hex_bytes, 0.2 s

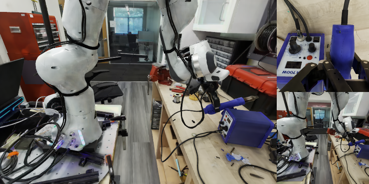R 406 370 578, 42 90 -12, 20 4 98, 39. Camera 480, 1 45 90, 100 -3 0

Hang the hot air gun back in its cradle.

82180384B800800800FFF
